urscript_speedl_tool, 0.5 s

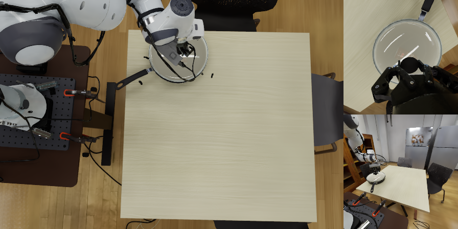R 29 983 389, 0 100 0, -75 0 66, 58. Camera 1103, 0 99 10, 100 0 0

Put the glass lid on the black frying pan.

speedl(in_tool([-0.001, -0.001, 0.001, 0.01, 0.00, -0.01]), a=5)
rq_move(185)
